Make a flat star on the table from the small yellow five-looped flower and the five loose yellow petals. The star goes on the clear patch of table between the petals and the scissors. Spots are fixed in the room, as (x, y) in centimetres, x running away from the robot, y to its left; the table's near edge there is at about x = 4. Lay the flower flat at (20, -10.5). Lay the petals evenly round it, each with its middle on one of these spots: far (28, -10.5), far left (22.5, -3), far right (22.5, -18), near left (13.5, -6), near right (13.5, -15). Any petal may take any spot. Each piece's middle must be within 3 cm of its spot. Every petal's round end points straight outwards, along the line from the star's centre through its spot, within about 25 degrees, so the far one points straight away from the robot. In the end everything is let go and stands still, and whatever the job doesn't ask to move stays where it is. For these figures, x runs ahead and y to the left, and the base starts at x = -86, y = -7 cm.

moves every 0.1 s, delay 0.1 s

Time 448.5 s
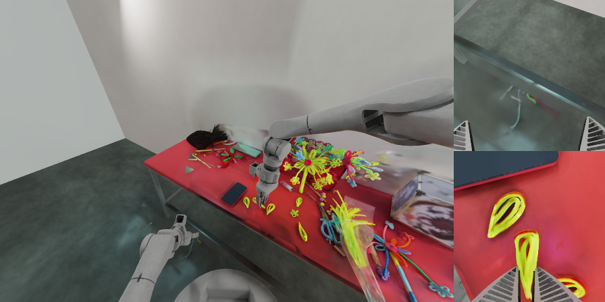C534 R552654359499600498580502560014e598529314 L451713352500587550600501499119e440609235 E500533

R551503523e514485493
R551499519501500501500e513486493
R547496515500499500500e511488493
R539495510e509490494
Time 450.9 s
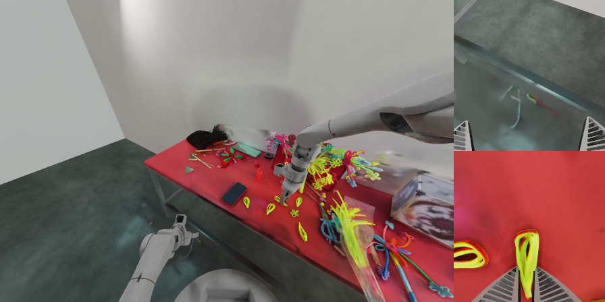C534 R582660366498600498579503561014e605524309 L451713352500587550600501499119e440609235 E500533

R500501500500500499514
R499481499500501500524
R499461499499501500518
R501470501500520500509
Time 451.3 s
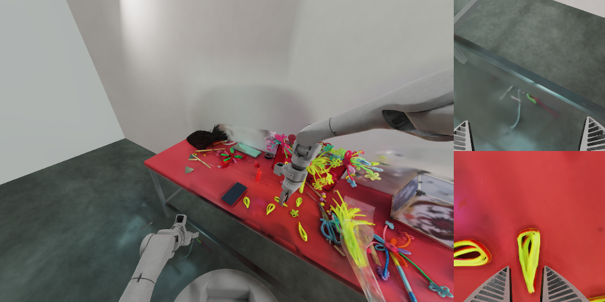C534 R581658366498600498579502561033e605523309 L451713352500587550600501499119e440609235 E500533

R500489501500537500500
R505499499499526499500
R504502497499525499500
R500501497499521500500
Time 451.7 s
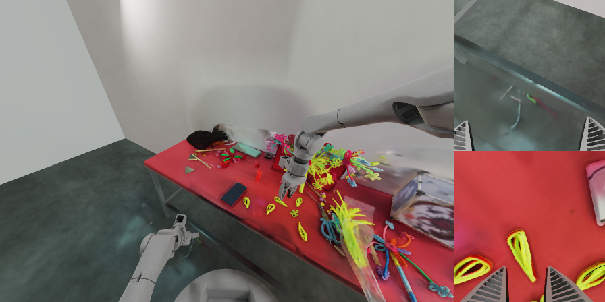C534 R581650367497600499596503526041e607521308 L451713352500587550600501499119e440609235 E500533

R505502500500528499500
R501502499500522500500
R504501500500507499500
hold
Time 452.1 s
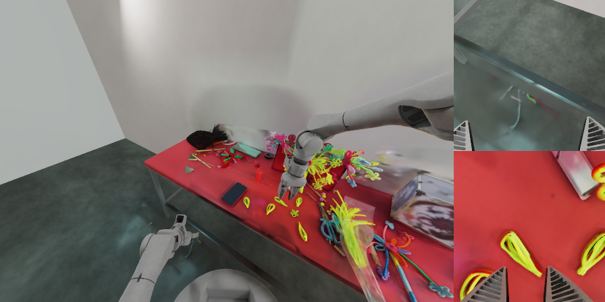C534 R581651367498600500600502497041e609522307 L451713352500587550600501499119e440609235 E500533

hold
hold
R490502504e495504504
R465505512502499499500e483513512
R431510513502498499500e470523519
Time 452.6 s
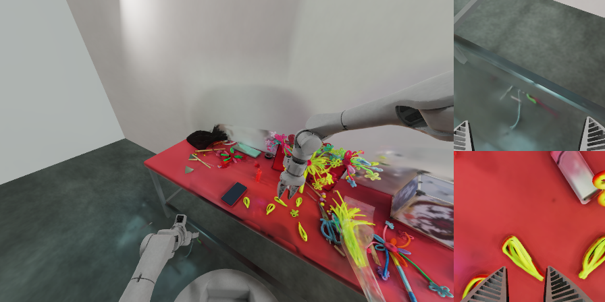C534 R578650370498600501600502496041e607523308 L451713352500587550600501499119e440609235 E500533

R408515506e460533521
R404517492498500500500e457538519
R417515480496501501500e462534512
R446511480496501501500e475524506
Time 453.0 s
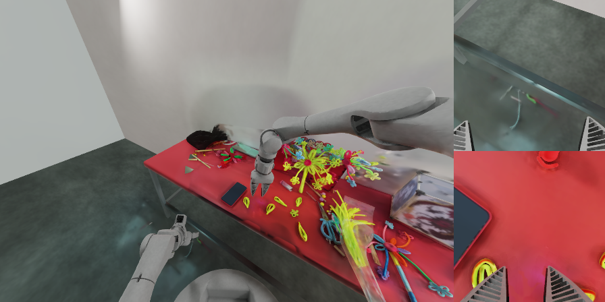C534 R543653373498600502600502497041e594534315 L451713352500587550600501499119e440609235 E500533

R477507488e489512502
R494504495
R497501499
R497501499
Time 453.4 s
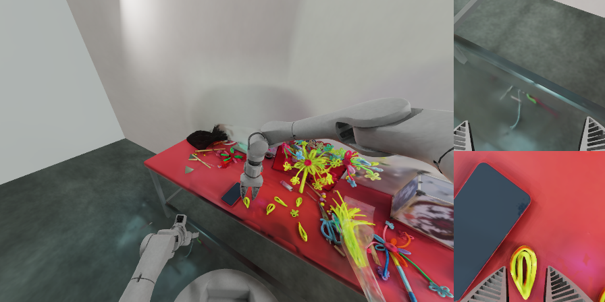C534 R534655370498600500600502496041e588539317 L451713352500587550600501499119e440609235 E500533

R497501498
R498500499
R499500499
hold
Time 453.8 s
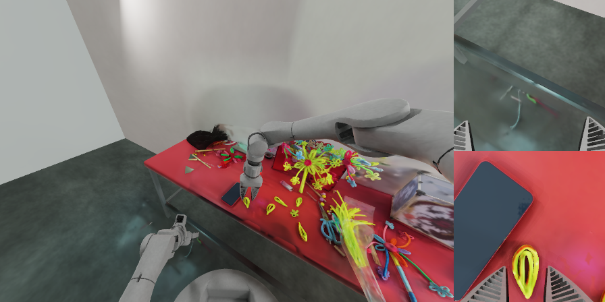C534 R533655369498600499600502496041e588539317 L451713352500587550600501499119e440609235 E500533

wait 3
R500506500
R500512500
R499512501
R500510501
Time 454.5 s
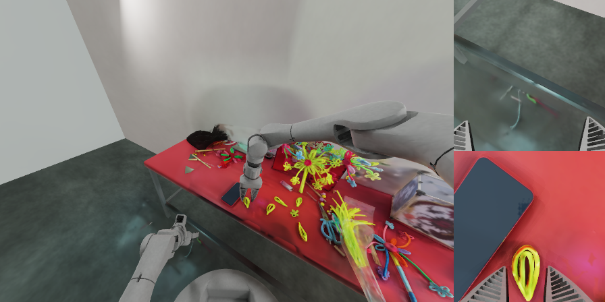C534 R533658369497600499600503496041e588540317 L451713352500587550600501499119e440609235 E500533

R501509501
R501507500500500499495
R501505500500500499495
R502503501500500500495
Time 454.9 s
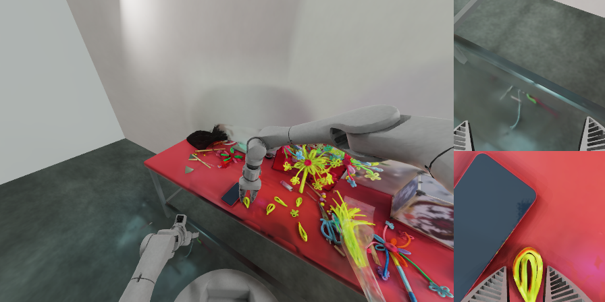C534 R533660369497600499600503496038e587542317 L451713352500587550600501499119e440609235 E500533

R503503501500500500495
R503502500500500499495
R502502500500500499495
R502502500500500499495
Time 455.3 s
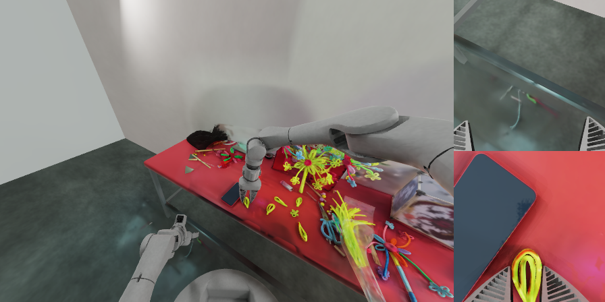C534 R533661369497600499600503495031e586543317 L451713352500587550600501499119e440609235 E500533

R502501500500500500495
R502501500500500500495e503504499
R501501500500500500495
R501480499500500500495
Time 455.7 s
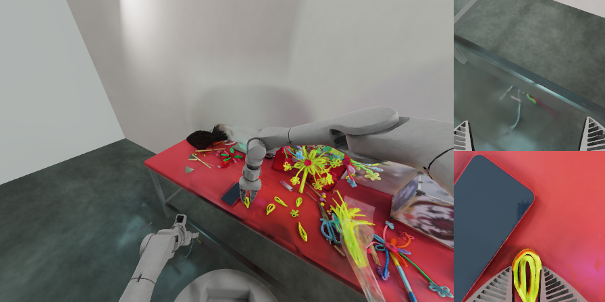C534 R533661370498600499600502495028e587542317 L451713352500587550600501499119e440609235 E500533

R500458499500499500508
R498465505501484501500
R499485505501468501500
R498495499500462500500
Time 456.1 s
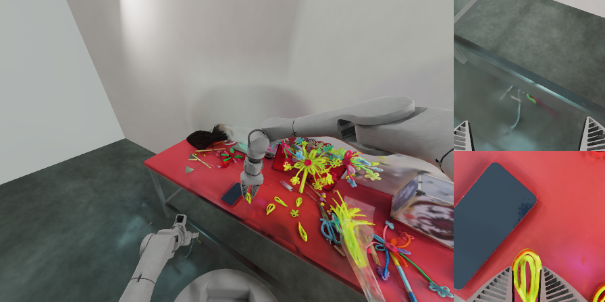C534 R534651370498600500599502511028e588538317 L451713352500587550600501499119e440609235 E500533

R496497496499462500500
R496499495498462500500
R497500493498462500500e489489503
R498500493498460500500e496479503
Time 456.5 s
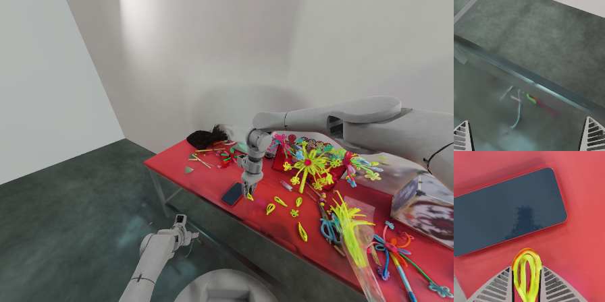C534 R534651370499600499581501559028e582538319 L451713352500587550600501499119e440609235 E500533

R498496497499456500500
R495494499500454501500
R495494498499454500500e505470500
R493493498499457501500e504471499
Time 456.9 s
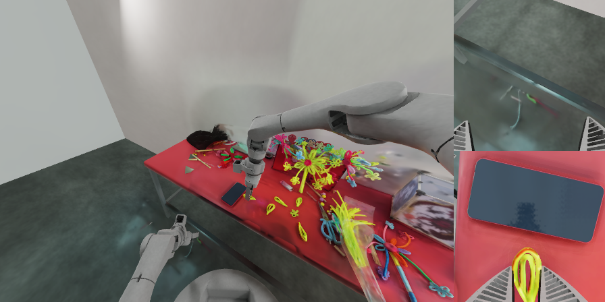C534 R536652368501600498537502593028e582531319 L451713352500587550600501499119e440609235 E500533

R491493501500460502500
R493494502501477501500
R494495501501494501500
R498497502
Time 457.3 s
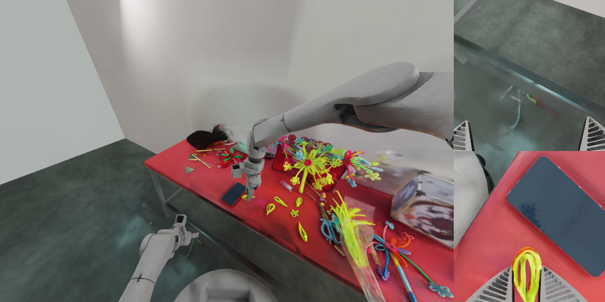C534 R535651367501600497495503600028e583523319 L451713352500587550600501499119e440609235 E500533

R498498503
R498498503
R498498503
R499498503
R499498502
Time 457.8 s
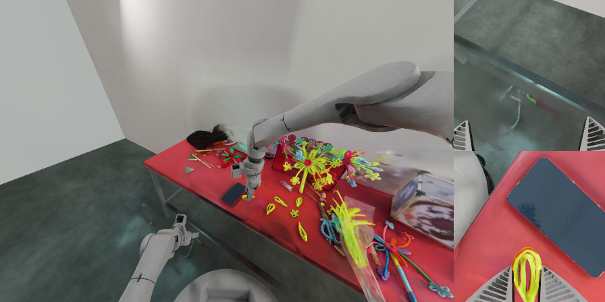C534 R535651367501600498494502600028e583523318 L451713352500587550600501499119e440609235 E500533

hold
hold
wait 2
R510501501500499499500e505499499
R534502500501496498500e521496495
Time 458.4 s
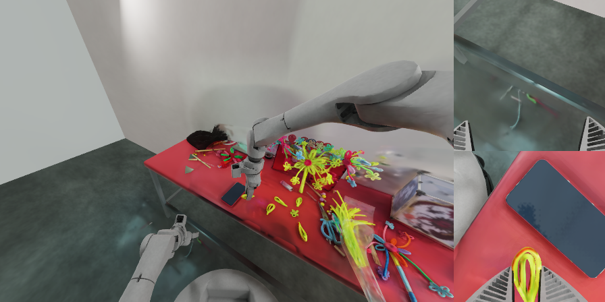C534 R535651368501600498494502600028e585523318 L451713352500587550600501499119e440609235 E500533

R561504493500493496500e541493488
R574506482499490497500e555492479
R572508468498489499500e562493470
R558507455497488502500e561495464
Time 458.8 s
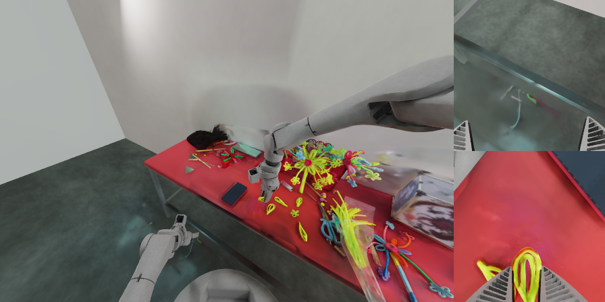C534 R560653364507600500481501598028e600521312 L451713352500587550600501499119e440609235 E500533

R538507450497489504500e553499462
R519505455497491505500e541502466
R507503469498495505500e525502477
R502501485499498503500e511500489
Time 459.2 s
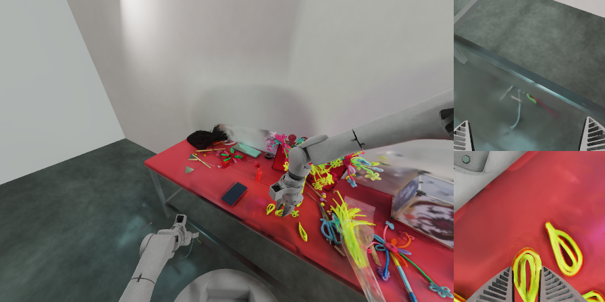C534 R574655349504600499467502594028e617520299 L451713352500587550600501499119e440609235 E500533

R500500496
R500501497
R500502497
R501502497
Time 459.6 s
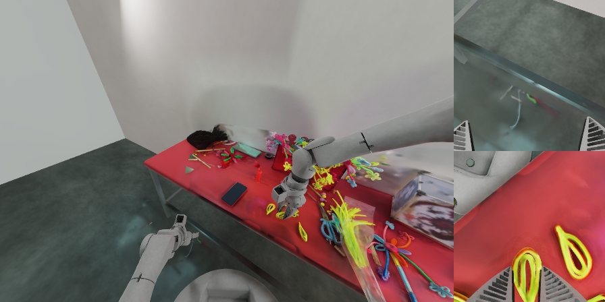C534 R574655345501600499465501594028e620520296 L451713352500587550600501499119e440609235 E500533

R500501498
hold
hold
R500507499
R500512499
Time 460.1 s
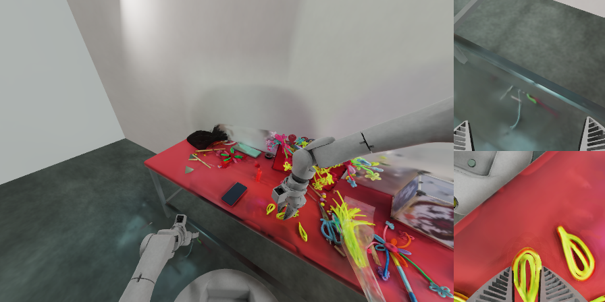C534 R574655345501600499465502594028e620520296 L451713352500587550600501499119e440609235 E500533

R500512498
R500510499
R499508500
R498505500
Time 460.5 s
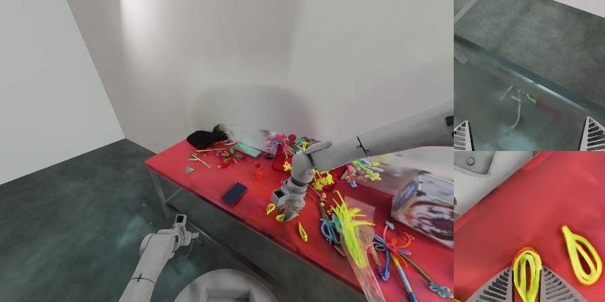C534 R575659345501600498465502594028e620522297 L451713352500587550600501499119e440609235 E500533

R498503501
R498501501500500500514
R498500501500500500513
R498480501500500500508
